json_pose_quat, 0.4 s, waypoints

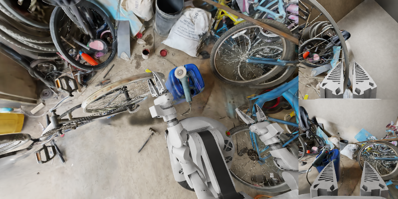R 338 -270 629, 93 -2 -37, -1 -100 3, 119. L 620 323 840, 99 17 4, 7 -62 78, 40. Camera 398 392 1416, 18 -5 -98, -23 -97 0
{"right": {"position": [0.338, -0.270, 0.629], "rotation": [0.014, 0.829, 0.003, 0.560], "gripper": 0.119}, "left": {"position": [0.620, 0.323, 0.840], "rotation": [0.258, 0.596, 0.351, 0.675], "gripper": 0.040}}

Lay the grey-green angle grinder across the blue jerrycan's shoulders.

{"left": {"position": [0.596, 0.319, 0.838], "rotation": [0.259, 0.596, 0.351, 0.674], "gripper": 0.045}}
